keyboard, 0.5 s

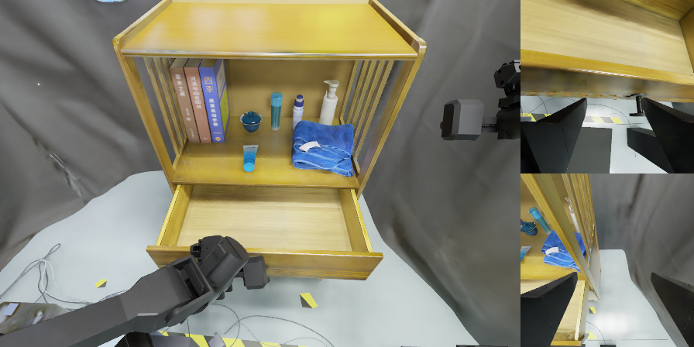R 385 271 378, 2 64 77, 100 0 -3, 86. L -65 584 249, 25 77 58, 96 -29 -3, 64. Camera 719, 0 72 69, 100 0 0

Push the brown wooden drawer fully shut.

L> d3 f2 w81 x1
